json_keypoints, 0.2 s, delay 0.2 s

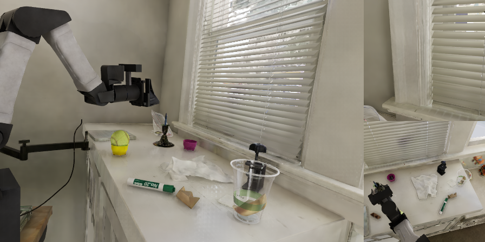R 526 78 187, 98 14 12, 14 -99 0, 49. Camera -34 -647 248, 71 69 -14, 71 -70 10
{"arm": {"points": [408.6, 60.4, 172.7, 521.5, 111.9, 187.3, 531.5, 43.1, 187.0]}}

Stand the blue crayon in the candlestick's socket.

{"done": true}
